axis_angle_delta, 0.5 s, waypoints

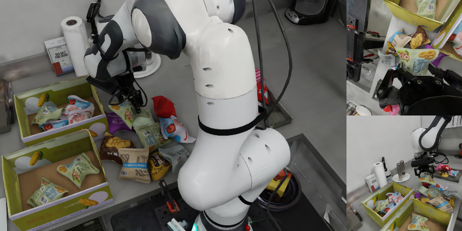R 500 93 189, -20 -1 -98, 90 40 -18, 80. Camera -301 267 1103, 59 -25 -76, -40 -92 -1

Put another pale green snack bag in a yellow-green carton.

position: -6.7 19.1 6.2; rotation: 0.10 -0.35 0.93 26.0; gripper: 7.9
